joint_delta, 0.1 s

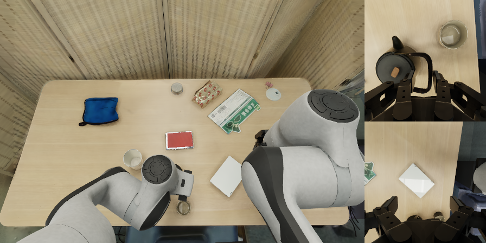R joints 1 -40 0 -155 0 112 44, 320 -251 301, -4 0 -100, -100 -2 4, 85. L joints -17 -5 -21 -162 -5 158 27, 299 29 94, 1 -1 -100, -97 26 -2, 31. Camera 189 -24 895, 43 -1 -90, -5 -100 -1

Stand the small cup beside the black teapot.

L467415498493449413540499
